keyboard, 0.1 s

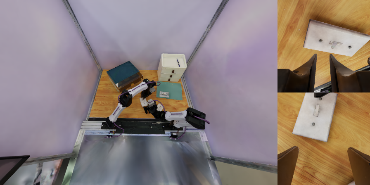R 101 900 352, -40 45 80, 87 -9 48, 85. L 47 889 449, -1 100 -1, 55 -1 -83, 19. Camera 954, 0 86 50, 100 0 0

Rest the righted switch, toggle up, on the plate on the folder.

R> a4 f1 e1 L> e1 x1
